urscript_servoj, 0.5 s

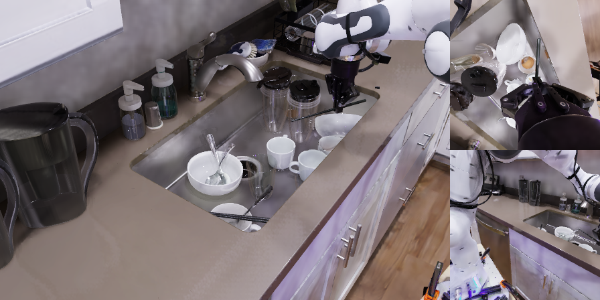R joints -25 23 -5 -99 2 123 -100, 573 -323 30, -1 -1 -100, -94 33 1, 7. Camera -15 687 768, 56 -54 -62, -69 -72 0
servoj([-0.4421, 0.4064, -0.0805, -1.7294, 0.0360, 2.1487, -1.7455])
rq_move(234)

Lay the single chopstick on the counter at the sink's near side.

servoj([-0.5395, 0.1232, -0.0573, -2.1317, 0.0222, 2.2708, -2.2965])
rq_move(255)
